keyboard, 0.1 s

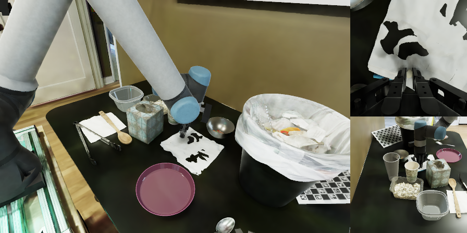R 58 502 598, -13 99 10, -27 6 -96, 10. Camera 528, 3 57 82, 100 -5 0

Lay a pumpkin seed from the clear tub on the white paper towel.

> x10
